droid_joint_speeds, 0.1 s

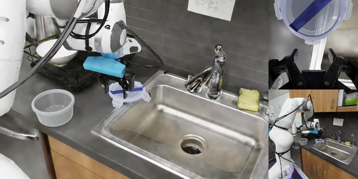R joints 4 28 13 -112 -11 140 13, 594 183 187, 1 0 -100, 18 -98 0, 72. Camera -92 -394 818, 67 48 -56, 59 -81 0

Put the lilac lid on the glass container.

[-0.02, 0.00, 0.02, 0.00, -0.01, 0.00, 0.01, 0.20]
